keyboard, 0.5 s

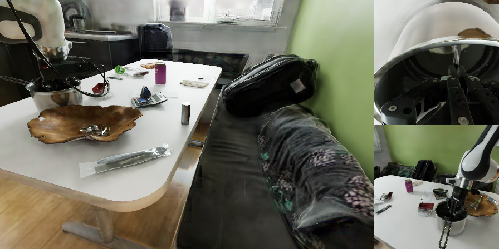R -474 271 656, -27 94 23, -65 0 -76, 7. Camera 331, 3 49 87, 100 -6 0

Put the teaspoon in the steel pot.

> x7
